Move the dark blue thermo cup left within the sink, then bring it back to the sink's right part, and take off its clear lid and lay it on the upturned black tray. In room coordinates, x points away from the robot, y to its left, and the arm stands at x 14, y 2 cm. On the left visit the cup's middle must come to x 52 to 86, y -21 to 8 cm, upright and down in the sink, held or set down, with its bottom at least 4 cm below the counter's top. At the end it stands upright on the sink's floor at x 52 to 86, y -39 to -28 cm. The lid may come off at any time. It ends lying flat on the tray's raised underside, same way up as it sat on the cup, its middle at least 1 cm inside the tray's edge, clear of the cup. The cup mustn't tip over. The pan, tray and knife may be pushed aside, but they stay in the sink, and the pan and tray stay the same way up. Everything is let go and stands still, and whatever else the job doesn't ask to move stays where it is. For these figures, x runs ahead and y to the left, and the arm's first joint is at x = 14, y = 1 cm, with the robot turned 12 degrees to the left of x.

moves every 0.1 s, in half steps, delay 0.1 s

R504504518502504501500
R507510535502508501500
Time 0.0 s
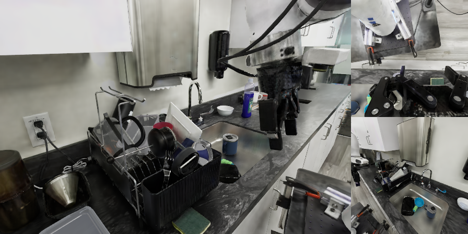C521 R557550336517597481426500432088e654451309

R512518563504514501494
R516526587506520502494
R518530596506522502500
R522532599506522502495
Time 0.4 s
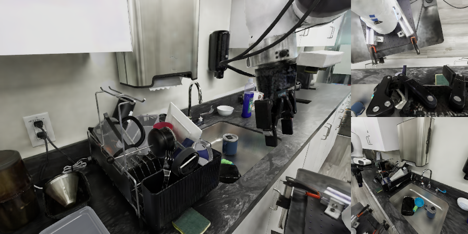C521 R559551343516597481422500438081e653451309

R522532599506522500495
R521532601506520500500
R517526579506516502500
R517526579504516501495
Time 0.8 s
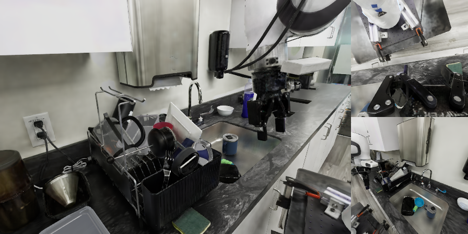C521 R561555357513597482415502448076e648450309

R517526583506516502495
R521528594506518500500
R519524577506514500500
R518526579504514499495
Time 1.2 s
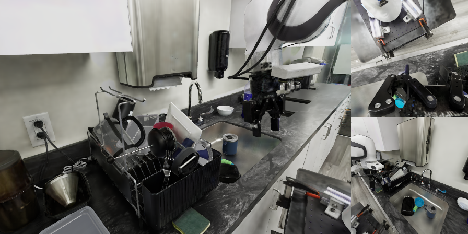C521 R564559368511598483410502456071e644448310

R515526585506516500495
R516526597506518500500
R514520582504516499500
R513520584504516499495
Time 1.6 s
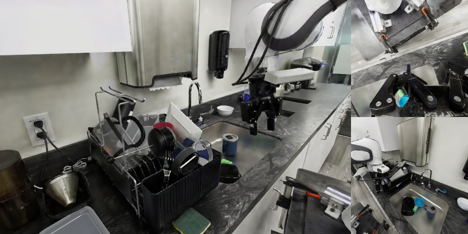C521 R566563379509598485407503464066e639446314

R513520590504518499495
R515522599506520500500
R513518584504518499500
R514522587504518499495
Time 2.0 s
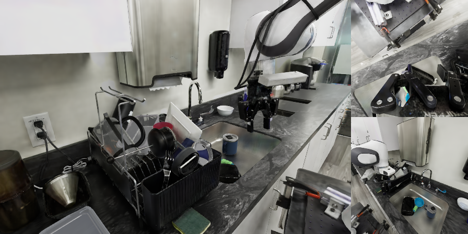C521 R569566390506599486404502473061e634444319

R513522590505520497495
R515526601507522498500
R513522584505518497500
R514524587505518497500
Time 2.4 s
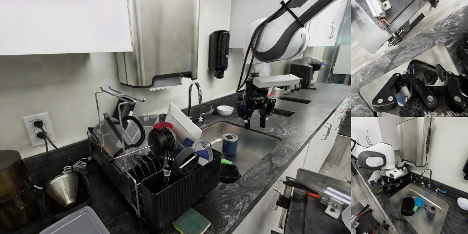C521 R571569401505599488402502482056e629443326

R515524591505520497500
R517526602505522497500
R515522585505520497500
R516524589505520497491
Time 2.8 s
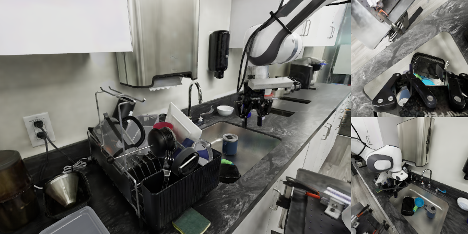C521 R573572413503599489400502491056e624443333

R515526591505520497491
R517528600505522497494
R517524585505518497500
R516528589505520497495
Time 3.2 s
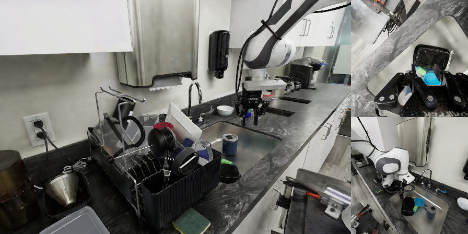C521 R575575424502600491400502501047e620444342

R515530591505522497495
R517532600507524498500
R515528585505520497500
R514532587504522499494
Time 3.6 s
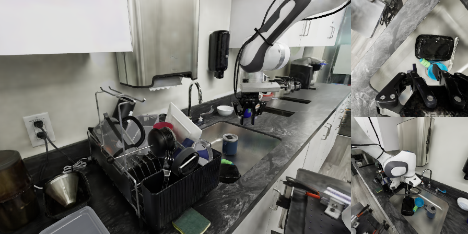C521 R578579435501600493401502510042e616446350

R514534588504524499494
R514538597506526500500
R510534581504522501500
R510538581504524501494
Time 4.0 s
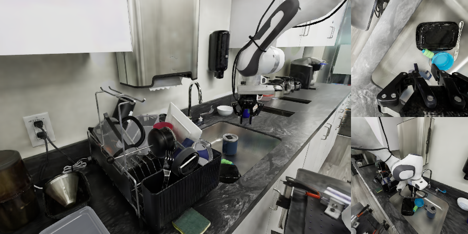C521 R580583447502600496402502520036e613449358

R509542585503526503494
R511546594505530503500
R508540579506524502500
R510546579504518501500
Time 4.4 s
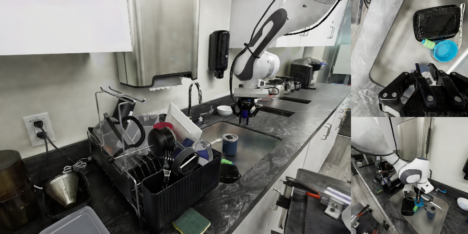C521 R582588458501600499405501531029e610453367

R508550581502514501500
R510554589501512502500
R509546577501510502500
R509554577499506502500
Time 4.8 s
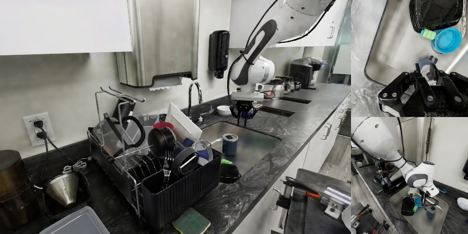C521 R584594467501600500407501537029e607458375

R508560579
R509566585
R506556572
R504560565
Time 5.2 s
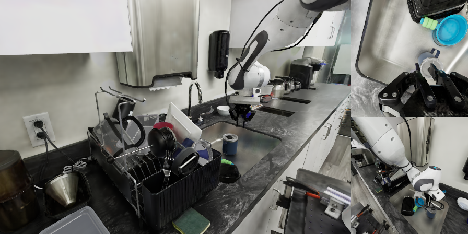C521 R587601477501600500408501540029e605465383

R500556556
R499552551
R498548545
R498540539
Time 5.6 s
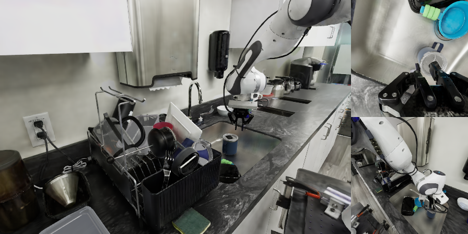C521 R588609484502600500408502540029e604473390

R498534532
R495528528
R496524524
R495522519
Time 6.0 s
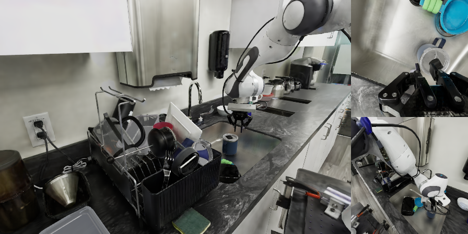C521 R589613488502600500408502540029e603478394

R495522517
R496522515
R496520514
R497516510
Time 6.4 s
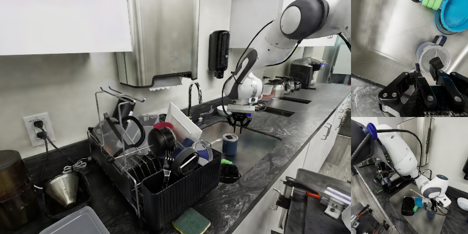C521 R589615490502600501408502540029e603480395

R496510507
R495506505
R495504505
R495504503
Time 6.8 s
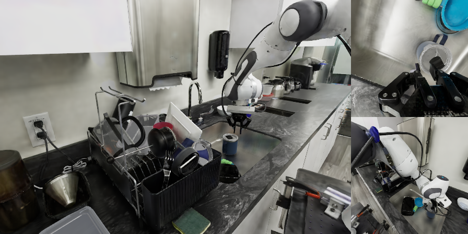C521 R589617491502600501408501540029e603481396

R498504501
R498504499
hold
hold
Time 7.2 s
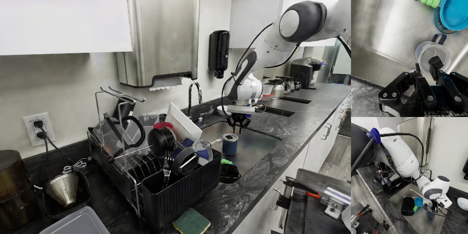C521 R589617491500600500408500539029e603482397

hold
hold
hold
hold
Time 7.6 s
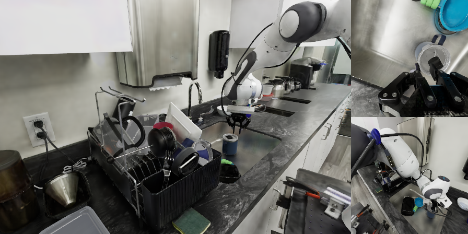C521 R588617491500600499408500539029e603482397

hold
R504510493
R507520487
R508522486
R507526487
R506526491
R505524495
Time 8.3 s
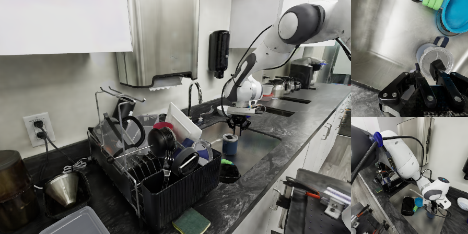C521 R589620490500600498408501539029e603483397

R503522497
R502522501506500502500
R501522502506500502500
R501520504506500500500
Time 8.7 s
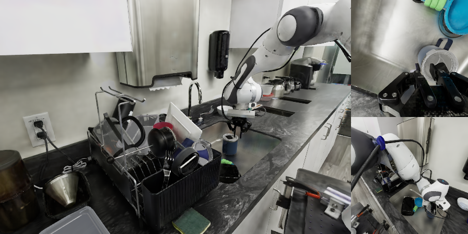C521 R589623489500600497408501539029e603485398

R500514506506500500500
R500508506508500500500
R500504508508500500500
R500502506506500502500
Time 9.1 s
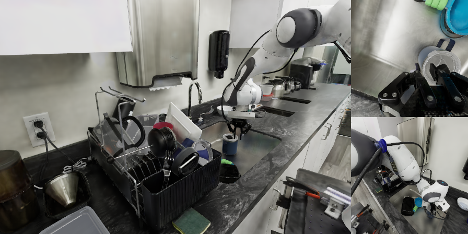C521 R589625488500600497408501539029e603486399

R501502504
hold
hold
hold
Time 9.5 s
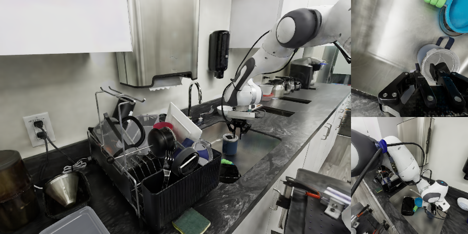C521 R589625490500600499408500539029e603486399

hold
hold
hold
hold
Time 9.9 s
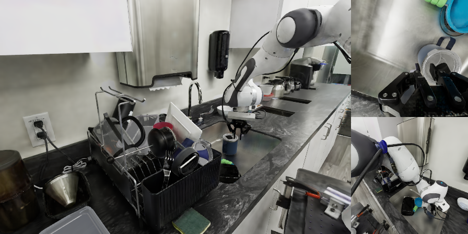C521 R589625489500600500408500539029e603486399

hold
hold
hold
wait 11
R500500500500500500470
